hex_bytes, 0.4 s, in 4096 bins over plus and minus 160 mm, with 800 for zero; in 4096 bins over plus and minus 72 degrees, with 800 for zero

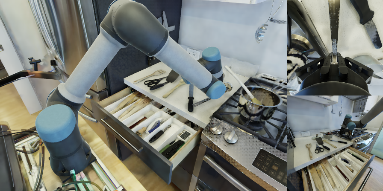R 406 550 798, 39 89 23, -50 0 86, 16. Camera 618, -1 58 82, 100 2 0

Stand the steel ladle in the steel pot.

A9F5F937281383483DFE9
